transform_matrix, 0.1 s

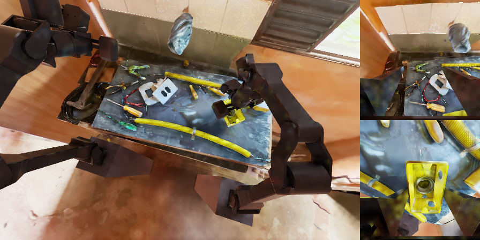R 328 -196 83, 0 0 -100, 61 -79 0, 63. L 350 302 273, 76 1 -66, 0 -100 -1, 86. Camera 37 -59 645, 32 10 -94, 28 -96 0
right matrix: 0.793 0.609 0.000 0.328 0.609 -0.793 0.001 -0.196 0.000 -0.001 -1.000 0.083; gripper: 0.063
left matrix: 0.655 0.001 0.755 0.350 -0.009 -1.000 0.009 0.302 0.755 -0.012 -0.655 0.273; gripper: 0.086

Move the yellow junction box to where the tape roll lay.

right matrix: 0.793 0.609 0.007 0.341 0.609 -0.793 -0.006 -0.255 0.002 0.009 -1.000 0.084; gripper: 0.022
left matrix: 0.654 0.002 0.756 0.350 -0.007 -1.000 0.008 0.302 0.756 -0.011 -0.654 0.273
